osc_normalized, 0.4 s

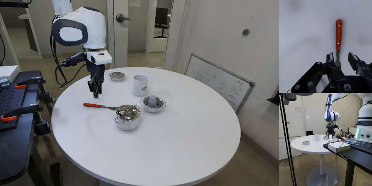R 420 15 80, -3 -1 -100, 52 85 -2, 38. Camera 333 -599 458, 37 77 -52, 91 -41 6

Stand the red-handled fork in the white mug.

[-0.058, 0.026, -0.032, 0.001, 0.008, 0.007, 0.13]
